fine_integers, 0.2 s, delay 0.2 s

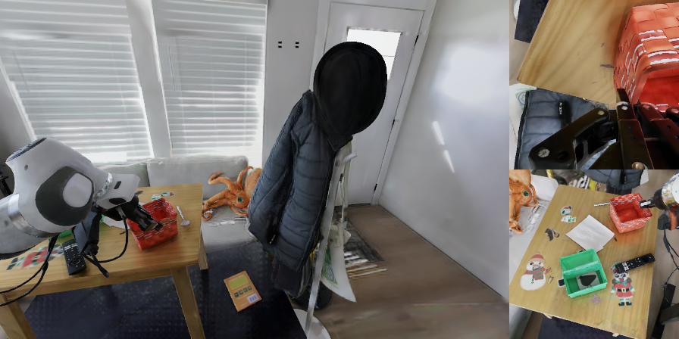R 505 -131 77, 45 -32 -83, 69 72 9, 3. Camera 15 -434 478, 92 2 -39, 3 -100 1
50549,-13092,7688,9945,23652,-1753,336

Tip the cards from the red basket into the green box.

50618,-13111,7635,9984,23676,-1762,23
